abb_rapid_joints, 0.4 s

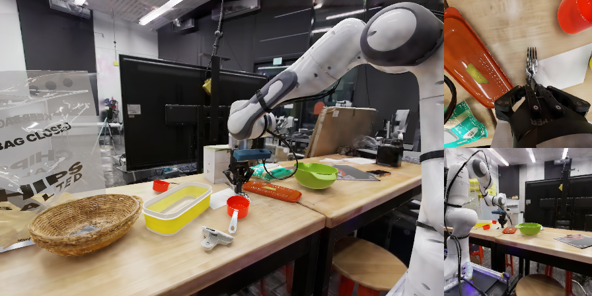R joints 9 9 -2 -120 2 130 19, 565 69 17, 0 0 -100, 23 97 0, 11. Camera -25 579 323, 80 -58 -18, -58 -81 3
MoveAbsJ [9.3,9.5,-2.4,-120.4,1.6,130.4,18.6], vmax, fine, tool0;
g_MoveTo 11.1;

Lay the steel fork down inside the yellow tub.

MoveAbsJ [9.7,6.5,-2.0,-119.8,1.3,126.9,19.5], vmax, fine, tool0;
g_MoveTo 0.0;
